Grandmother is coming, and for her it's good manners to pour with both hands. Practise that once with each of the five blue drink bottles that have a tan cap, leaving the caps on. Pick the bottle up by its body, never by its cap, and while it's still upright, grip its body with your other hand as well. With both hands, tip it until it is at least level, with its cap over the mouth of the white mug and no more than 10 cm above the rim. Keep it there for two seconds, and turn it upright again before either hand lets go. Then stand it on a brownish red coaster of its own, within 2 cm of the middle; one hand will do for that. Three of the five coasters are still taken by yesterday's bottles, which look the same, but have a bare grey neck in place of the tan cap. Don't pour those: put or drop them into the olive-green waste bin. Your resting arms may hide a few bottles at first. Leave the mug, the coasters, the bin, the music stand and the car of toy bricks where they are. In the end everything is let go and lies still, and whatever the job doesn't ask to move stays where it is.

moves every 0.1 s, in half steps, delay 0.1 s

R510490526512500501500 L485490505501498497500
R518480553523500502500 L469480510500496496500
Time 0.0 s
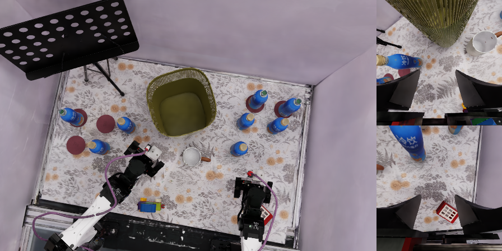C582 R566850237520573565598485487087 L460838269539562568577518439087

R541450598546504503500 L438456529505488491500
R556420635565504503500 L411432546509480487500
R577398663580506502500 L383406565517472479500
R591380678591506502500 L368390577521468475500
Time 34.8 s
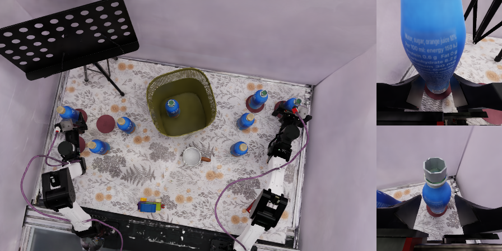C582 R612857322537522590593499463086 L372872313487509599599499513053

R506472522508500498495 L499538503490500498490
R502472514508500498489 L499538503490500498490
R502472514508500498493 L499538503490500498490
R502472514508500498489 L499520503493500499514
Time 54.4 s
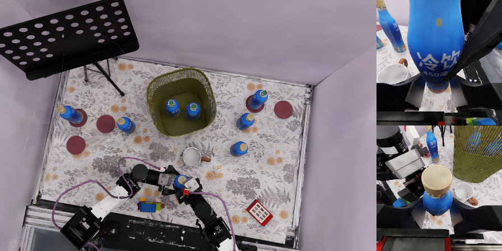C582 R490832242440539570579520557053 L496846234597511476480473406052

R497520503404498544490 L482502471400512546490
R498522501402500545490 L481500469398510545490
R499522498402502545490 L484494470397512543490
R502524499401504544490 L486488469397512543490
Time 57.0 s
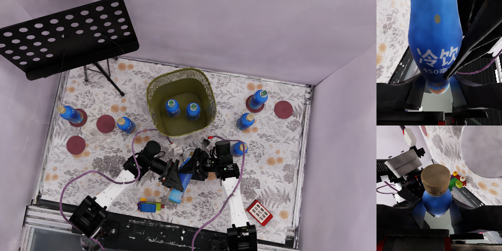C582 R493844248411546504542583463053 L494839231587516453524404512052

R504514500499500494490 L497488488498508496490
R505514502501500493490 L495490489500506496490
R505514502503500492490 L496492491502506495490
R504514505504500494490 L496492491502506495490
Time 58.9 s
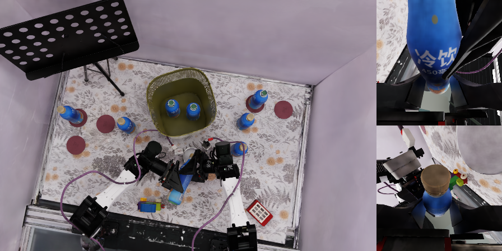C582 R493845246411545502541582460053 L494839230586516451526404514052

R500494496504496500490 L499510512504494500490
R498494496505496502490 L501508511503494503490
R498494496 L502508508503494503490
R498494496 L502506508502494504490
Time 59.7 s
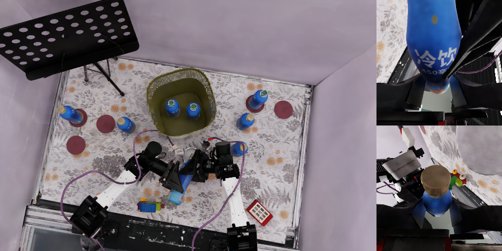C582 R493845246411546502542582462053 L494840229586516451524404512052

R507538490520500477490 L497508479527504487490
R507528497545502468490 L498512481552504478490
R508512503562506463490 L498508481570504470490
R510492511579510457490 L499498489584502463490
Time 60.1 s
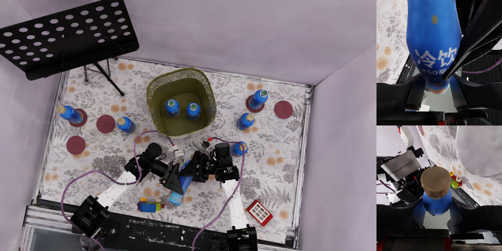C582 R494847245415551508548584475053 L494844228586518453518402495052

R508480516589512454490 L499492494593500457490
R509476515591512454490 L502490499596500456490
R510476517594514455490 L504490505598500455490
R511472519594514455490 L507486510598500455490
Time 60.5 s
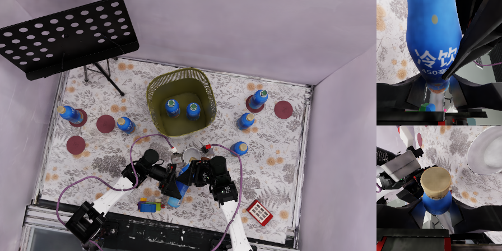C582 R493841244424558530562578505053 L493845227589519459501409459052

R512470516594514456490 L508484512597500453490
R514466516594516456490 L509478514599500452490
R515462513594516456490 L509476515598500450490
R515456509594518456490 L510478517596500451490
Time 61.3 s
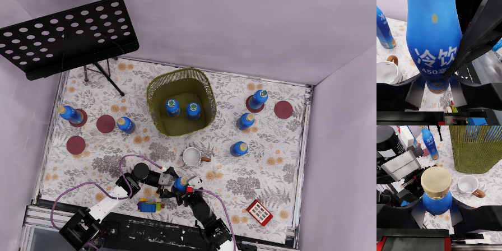C582 R490831238446535577584517551053 L495846230595510471473482405052

R502470495537500485490 L504488514536498483490
R504478500519500493490 L502494510518498492490
R503484501511500499490 L501500506510498498490
R504488500508502503490 L499502503
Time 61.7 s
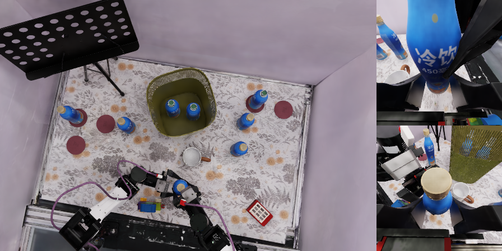C582 R490829237448529580584503554053 L495844232596507473473498404052

R504488500506502504490 L499504503
R504488500506504504490 L498504501
R504488500504504505490 L498504501
R504488500504504505490 L498504501
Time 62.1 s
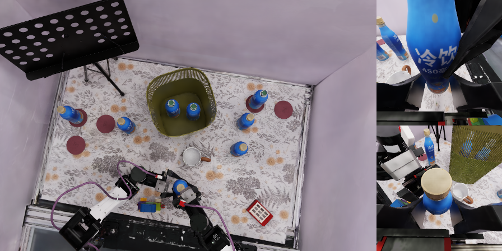C582 R490829237448528580584501554053 L496844232596507473473500404052

R505490502505504506490 L498504501
R505490502505504506490 L498504501
R505490502503504505490 L498504501
R503490503503504505490 L497504499
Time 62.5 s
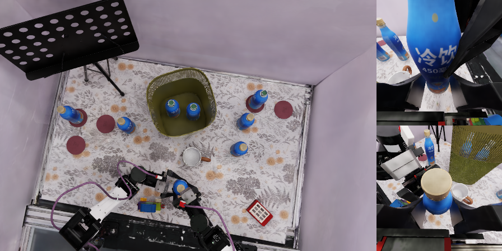C582 R490829237447527580584501555053 L496844232596507473472501404052

R503490503503504505490 L497504499
R496462500503504507490 L497504499
R489436496504504509490 L497504499
R492452497503504507490 L497504499
R497470497501504506490 L498506501495498503490
R498476501502502508514 L500514504494496505490
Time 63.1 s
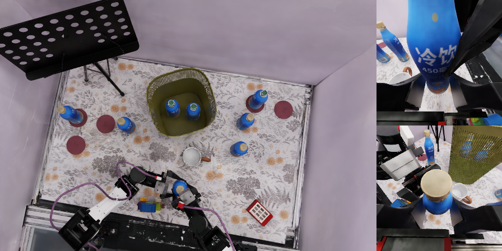C582 R490828236448528581584499554053 L495843232596506472471502404052

R498476501502502510505 L500514504494496505490
R496478502502502508522 L500514504494496505490
R495478503501502511513 L501512506495494504490
R509502487494506505511 L501510506496494502490
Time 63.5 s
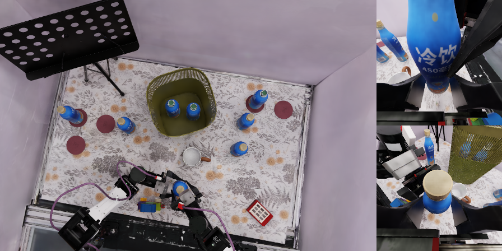C582 R490828236449529581584498554068 L495844231595507471471501404052

R521524468487506501500 L503506507
R538518443487506500500 L506500508
R547514421486504498500 L506498508
R554508426487502501513 L486500522502486499490
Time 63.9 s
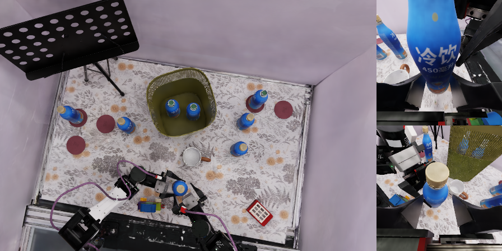C582 R496827230450530581585495553074 L495846232596508472472498404052

R556506439489500505513 L464502536501478502490
R571512478493506510510 L425508557502462504490
R585512507499510512500 L397502572504450505490
R607526554503524512500 L367490584508440503490
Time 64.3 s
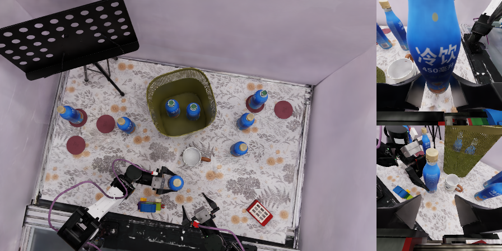C582 R509823224454525585588497548086 L485851239599512488489494401052

R608536582506528508500 L353486592512436503490
R609546602508532507500 L343490599515432504490
R607534612515534509500 L341496600514430507490
R611522616519538509500 L340494603516430506490
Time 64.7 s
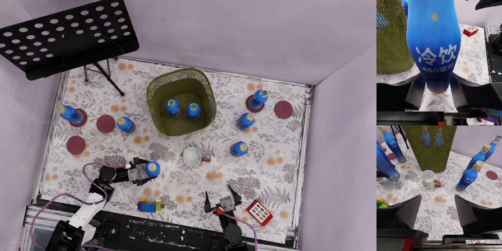C582 R533833237479527594597496523086 L460850255596513526527498404052

R618514617523544507500 L342490606519430507490
R608490613528540507500 L339464623525428506490
R596468608531536505500 L335440638531424505490
R564470581525524506500 L329430641535420504490
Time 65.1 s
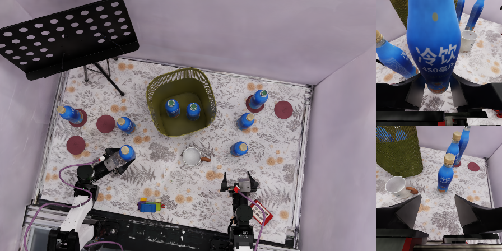C582 R551843252502528596600495500086 L434851271577515562562501422052

R540472558520516506500 L325422649539416504490
R511462537519504507500 L345424655541412499490
R494460525517498508500 L365428657541412494490
R489458518516496506500 L411434651541422490490
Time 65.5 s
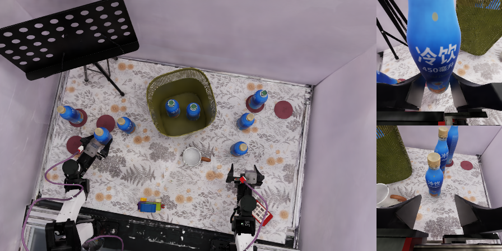C582 R556845257507527596600494494086 L410851291545512589589508454052

R491460518514498507500 L443434643542430487490
R491460518514498507500 L481472597535454490490
R492460517515498509500 L503508554525476493490
R495460518515498509500 L506528517516492492490
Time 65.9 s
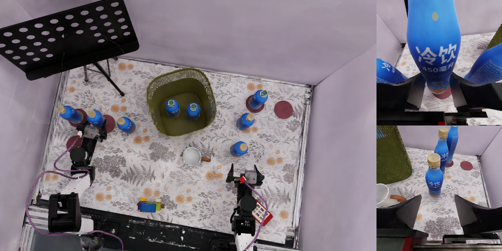C582 R556845257507527596600494494086 L405857306522510597597507477052

R495460518515498509500 L508536503508500490490
R492462517514498507500 L509510500509502487490
R492472512510498507500 L511486506511500486490
R493488508505498506500 L511464510515500489490
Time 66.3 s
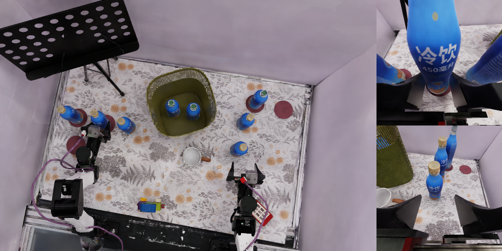C582 R556840259507521598600495494086 L405870305520514597598501479052

R496500502 L510464508515502493490
R496506500 L509464509514502496490
R497510499 L509464509514502498490
R499510498 L509464509514502498490
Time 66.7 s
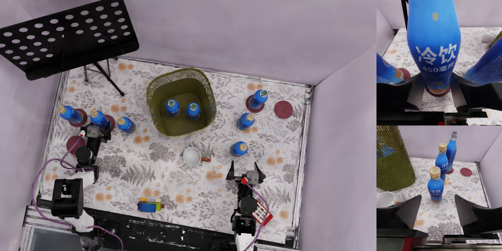C582 R555839259506519598600498494086 L405870305520514597598498480052

R499510498 L509464509514502498490
R499508498 L507466510515502500490
R499506498 L504466509513502500490
R502506499 L503472507512502501490
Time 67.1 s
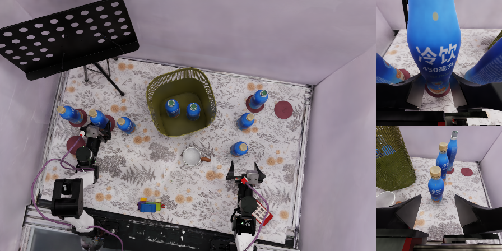C582 R555839259506520598600498494086 L406868306520512597598498480052

R502506499 L503480505507500501490
R502506499 L504486505
R501504497 L503492503
R501504497 L502494504
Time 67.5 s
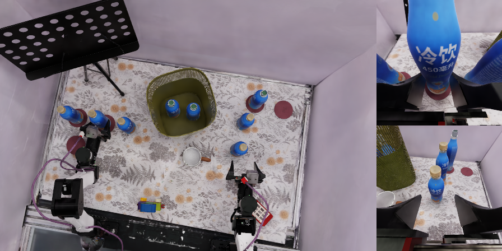C582 R555839259506520598600498494086 L406866306521509597598499480052

R501504497 L500494504
R501504497 L497494503
R501504497 L499494503
R501504497 L499494503
L499494503
R501504497 L499494503
L499494503
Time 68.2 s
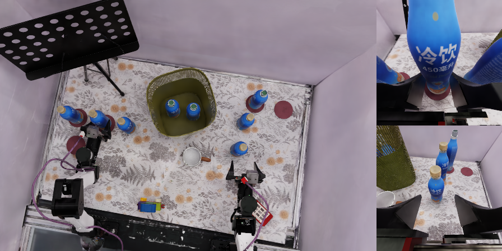C582 R555839259506520598600498494086 L406866306521509597598499479052

hold
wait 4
R499512507 L499508503
R497520517 L500518504
R497544546 L501548502496502500490
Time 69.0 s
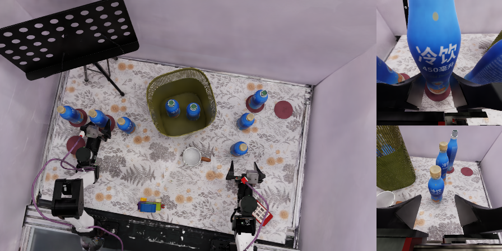C582 R555840259506521598600498494086 L406865307520508598598499480052

R498562572 L501578497491500500490
R497566589 L501578493489500501490
R496548597513500499500 L500564491488502499490
R498504587523500498500 L500538491491502500490
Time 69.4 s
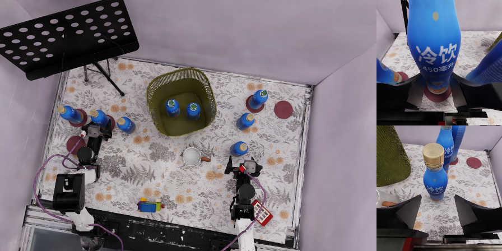C582 R555857266505531595600498495086 L406870307520509598598499480052

R500470581530500497500 L500538491491502500490
R499446560530500497494 L500538491491500500490
R498442543525500497494 L500538491491500500490
R498450529519500498489 L500538491491502500490
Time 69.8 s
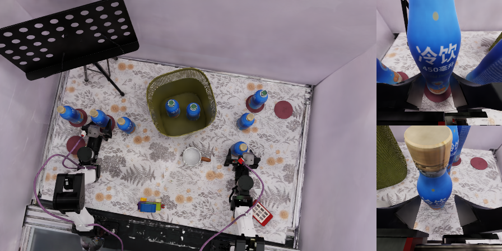C582 R555862273505528596600498495083 L406870307520508598598499480052

R498460525516502497493 L500538491491502500490
R498462523514502498489 L500520491491500500514
R498462523514500498493 L499502489491500500507
R498470521511500499489 L500500491491500500523
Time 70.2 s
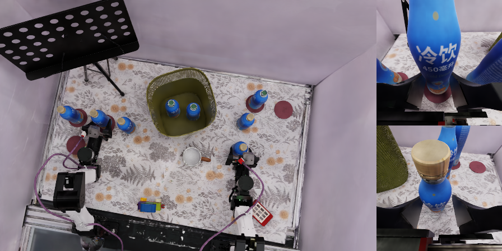C582 R555858275505523597600498495069 L406870308520506598598499480061

R500482513506502499493 L499500494494500501514
R501496506502502499485 L499510494491500500525
R501502502500502500489 L499522494489500501514
R503502501500502500460 L495534476480500500510
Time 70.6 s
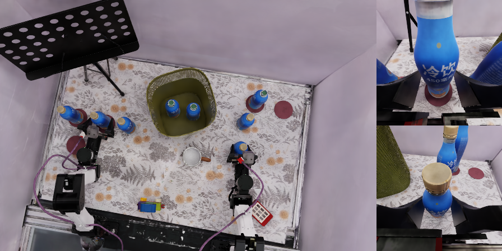C582 R554856277505520598600498496057 L406865308520501598598500480086

R504504500500502500460 L491544458473502499500
R503412501513502499460 L488536437471502500500
R501322502526502499460 L488528417469502499500
R501338502523500498460 L488520407469504499500
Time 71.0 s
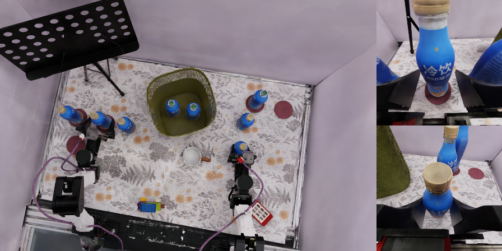C582 R555855277505523597600498495053 L406861304521501598598500479087

R500358504528500498460 L490518401470508501500
R500398509528498498490 L514528388468520502500
R498444505517498499490 L536544373465532501500
R500448504517498499490 L574558360463552502500
